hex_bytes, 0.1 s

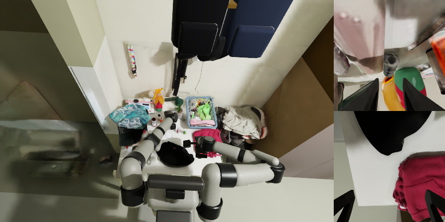R 232 1067 436, 0 100 -1, 4 1 100, 89. L 36 1176 777, -34 76 56, -93 -18 -31, 30. Camera 1215, 2 82 57, 100 -3 0

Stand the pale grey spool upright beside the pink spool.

80080080080080080002080E7F27FF80F80B7F5A68
